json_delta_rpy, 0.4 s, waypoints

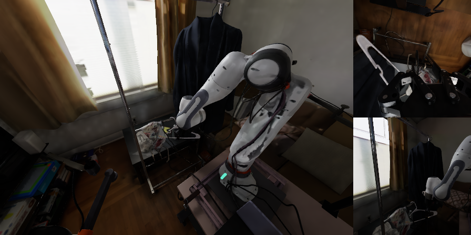R 386 116 386, 7 10 -99, -16 98 8, 49. Camera -107 489 1069, 65 -44 -62, -56 -83 0

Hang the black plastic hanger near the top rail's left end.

{"arm": {"position": {"x": 21.0, "y": 12.4, "z": -110.8}, "rotation": {"roll": -4.5, "pitch": -2.9, "yaw": -0.4}}}
